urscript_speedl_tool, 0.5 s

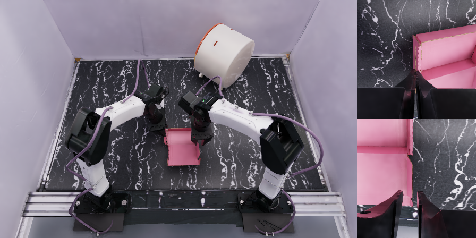R 76 868 415, -3 99 15, 100 2 4, 21. L -70 914 476, 28 95 14, 96 -29 3, 1. Camera 966, -1 86 51, 100 1 0

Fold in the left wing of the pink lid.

speedl(in_tool([-0.052, 0.001, -0.009, 0.01, 0.06, 0.00]), a=5) # right
rq_move(194) # right
speedl(in_tool([0.000, 0.000, 0.000, 0.00, 0.00, 0.00]), a=5) # left
rq_move(253) # left
